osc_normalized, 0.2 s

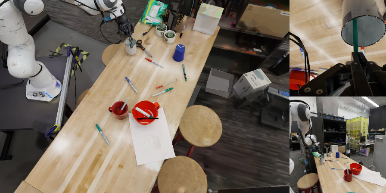R 533 223 138, 33 -45 -83, 79 62 -2, 6. Camera 548 -640 1023, 4 45 -89, 100 -8 1

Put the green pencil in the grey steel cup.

[0.000, 0.000, 0.000, 0.003, 0.003, -0.005, 1.00]
